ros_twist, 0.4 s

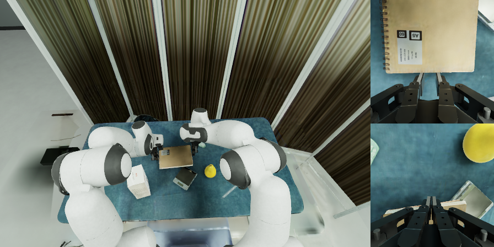R 555 -14 81, -25 9 -97, -96 -12 24, 1. L 528 223 72, -1 -16 -99, -99 -12 3, 20. Camera -45 15 1099, 64 2 -77, 2 -100 -1

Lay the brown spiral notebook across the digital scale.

right_twist: {linear: {x: -0.066, y: -0.057, z: -0.018}, angular: {x: 0.00, y: 0.00, z: 0.22}}
right_gripper: {position: 0.000}
left_twist: {linear: {x: -0.105, y: -0.065, z: -0.017}, angular: {x: 0.01, y: 0.00, z: 0.21}}
left_gripper: {position: 0.020}
